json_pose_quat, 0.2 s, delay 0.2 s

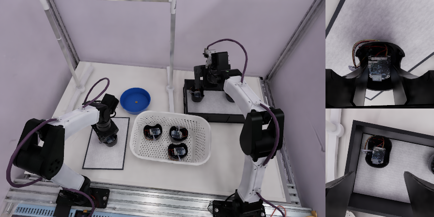R 524 -162 165, 69 18 -70, 26 -97 0, 78. L 257 265 42, 19 22 -95, 69 -72 -3, 35. Camera -128 1 874, 56 3 -83, 9 -100 3
{"right": {"position": [0.524, -0.162, 0.165], "rotation": [0.049, -0.913, -0.122, -0.387], "gripper": 0.078}, "left": {"position": [0.257, 0.265, 0.042], "rotation": [0.069, -0.918, -0.366, -0.134], "gripper": 0.035}}

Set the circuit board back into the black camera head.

{"right": {"position": [0.506, -0.133, 0.166], "rotation": [0.060, -0.909, -0.139, -0.388], "gripper": 0.084}, "left": {"position": [0.257, 0.264, 0.041], "rotation": [0.070, -0.919, -0.365, -0.133], "gripper": 0.050}}
